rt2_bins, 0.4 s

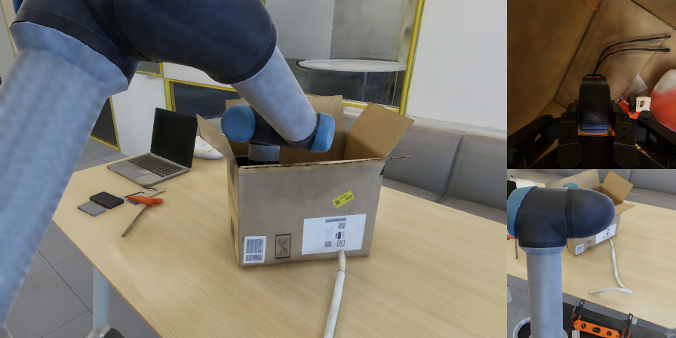R 587 308 83, -18 -12 -98, 98 -13 -16, 32. Camera 42 -190 538, 66 64 -39, 69 -72 0

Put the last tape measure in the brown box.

0 128 128 128 128 128 128 83
